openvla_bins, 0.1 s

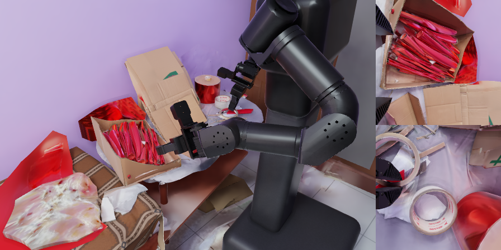R 223 -87 1536, -18 70 69, 49 -55 68, 11. L -65 70 1069, -46 13 88, 82 -31 47, 94. Camera 799, 0 -84 -55

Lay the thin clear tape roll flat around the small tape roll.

128 115 122 127 128 127 0 128 128 128 128 128 128 255
